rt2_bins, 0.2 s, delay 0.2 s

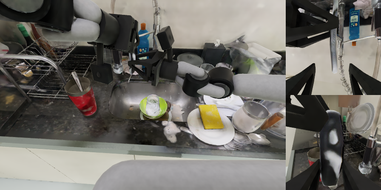R 433 90 292, 40 92 0, 92 -40 0, 32. L 423 101 361, 74 -37 -57, 41 91 -5, 50. Base. Camera 62 60 529, 69 1 -72, 0 -100 -1

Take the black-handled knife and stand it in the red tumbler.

0 128 128 128 128 128 128 255 131 127 125 128 128 128 113 128 128 128
